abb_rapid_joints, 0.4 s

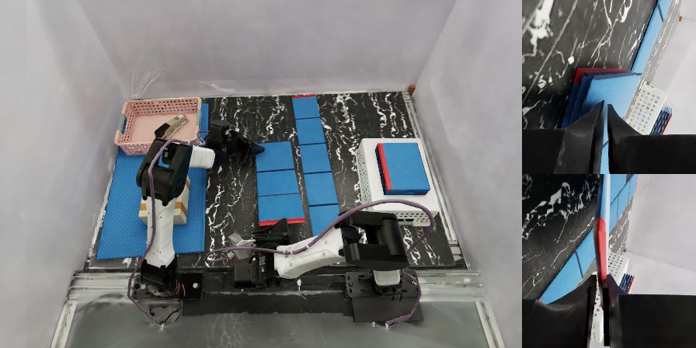R joints 91 105 59 -42 69 -2, 150 -29 109, 93 4 -36, 36 3 93, 8. L joints -19 126 70 20 25 -73, 470 41 34, 57 -62 -54, 37 -40 84, 0. Camera -200 -12 960, 52 4 -85, 0 -100 -5
T_ROB_R: MoveAbsJ [91.1,105.1,59.0,-42.4,68.7,-1.7], vmax, fine, tool0;
T_ROB_R: g_MoveTo 7.7;
T_ROB_L: MoveAbsJ [-19.1,126.2,69.8,20.0,24.8,-73.5], vmax, fine, tool0;
T_ROB_L: g_MoveTo 0.0;

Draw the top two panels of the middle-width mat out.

T_ROB_R: MoveAbsJ [91.7,108.8,58.9,-41.7,67.6,1.1], vmax, fine, tool0;
T_ROB_R: g_MoveTo 0.0;
T_ROB_L: MoveAbsJ [-19.2,126.2,70.1,18.0,24.1,-73.1], vmax, fine, tool0;
